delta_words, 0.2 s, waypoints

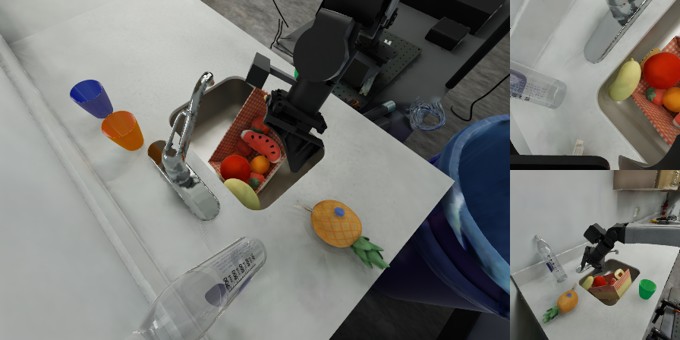R 77 381 218, -43 81 -40, 6 46 88, 59. Camera 515, 0 89 45, 100 0 0

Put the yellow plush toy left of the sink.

R left 23 up 1 away 7 tipnear 5 cw 14 tipright 5 open 1
